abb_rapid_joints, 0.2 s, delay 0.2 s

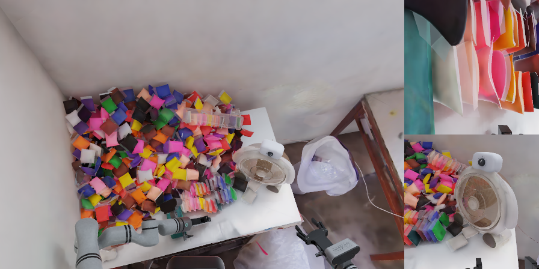R joints -19 102 -23 -99 -90 -106 118, 236 -422 207, 77 30 -56, 37 -93 1, 64. L joints -47 -96 158 89 141 21 -281, 298 -68 21, 23 -67 -71, 10 -70 70, 0. Camera 64 -21 1300, 45 -2 -89, -2 -100 1
T_ROB_R: MoveAbsJ [-19.1,101.7,-22.7,-99.5,-90.1,-105.8,118.4], vmax, fine, tool0;
T_ROB_R: g_MoveTo 64.2;
T_ROB_L: MoveAbsJ [-46.5,-96.5,157.5,89.4,141.2,21.1,-280.9], vmax, fine, tool0;
T_ROB_L: g_MoveTo 0.0;

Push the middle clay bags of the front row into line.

T_ROB_L: MoveAbsJ [-52.5,-106.3,153.6,79.5,136.8,24.3,-277.5], vmax, fine, tool0;
